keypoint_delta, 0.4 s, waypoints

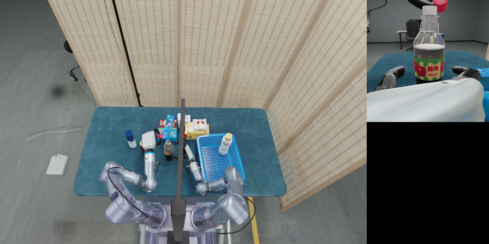R -33 1190 590, -99 0 17, 17 -1 99, 81, tips 7 79 134, 0 147 143, -14 79 95, -27 82 77, -43 80 68. L -119 1069 626, 63 52 58, -30 -53 79, 28, tips 4 93 117, 23 117 141, 25 77 89, 38 77 75, 54 78 64. Camera 1326, 2 82 57, 100 -2 0

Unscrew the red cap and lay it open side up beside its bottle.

R563458486495509508510511519t500500500i500500500 L499532454483537481452515530t500500500i500500500
